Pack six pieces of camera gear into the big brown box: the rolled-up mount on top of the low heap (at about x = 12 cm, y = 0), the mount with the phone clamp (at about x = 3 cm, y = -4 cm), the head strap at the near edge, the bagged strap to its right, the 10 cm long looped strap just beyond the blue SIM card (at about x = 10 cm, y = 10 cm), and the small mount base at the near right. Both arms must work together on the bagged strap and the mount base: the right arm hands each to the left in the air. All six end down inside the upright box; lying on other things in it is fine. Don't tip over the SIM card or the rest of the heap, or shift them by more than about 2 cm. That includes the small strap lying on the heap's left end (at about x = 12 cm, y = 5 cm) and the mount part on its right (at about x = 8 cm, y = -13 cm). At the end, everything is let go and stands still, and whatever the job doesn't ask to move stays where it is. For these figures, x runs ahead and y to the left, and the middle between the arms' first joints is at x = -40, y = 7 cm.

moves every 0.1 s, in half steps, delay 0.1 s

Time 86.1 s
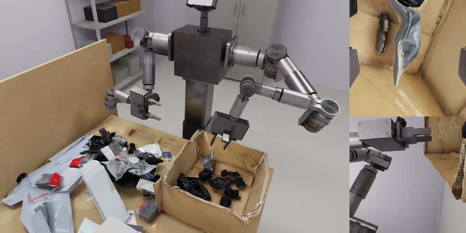C534 R480671500585508449493600504080e464703589 L548693463473596504404473510055e646635450

done
